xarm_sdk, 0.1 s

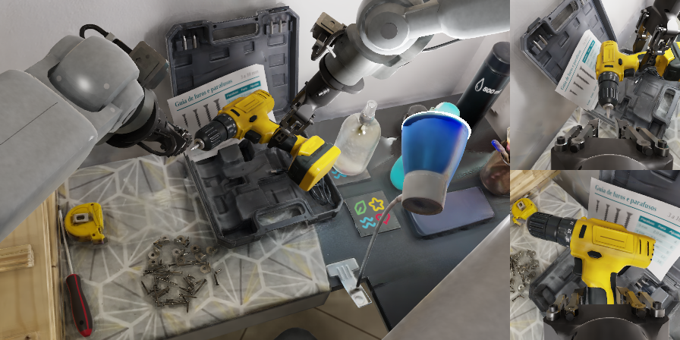R 463 -241 137, 26 32 -91, 44 -88 -18, 43. L 502 -61 228, 16 -54 -83, -98 -17 -8, 25. Camera 84 256 901, 37 -45 -81, -65 -75 11
right.set_servo_cartesian([463.5, -240.7, 136.6, -168.7, -21.6, 22.6])
right.set_gripper_position(410)
left.set_servo_cartesian([501.7, -61.1, 228.0, -174.6, -33.7, -83.1])
left.set_gripper_position(239)

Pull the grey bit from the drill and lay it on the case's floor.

right.set_servo_cartesian([468.0, -239.2, 140.9, -168.9, -22.4, 22.6])
right.set_gripper_position(0)
left.set_servo_cartesian([506.9, -64.2, 221.3, -174.2, -32.7, -83.6])
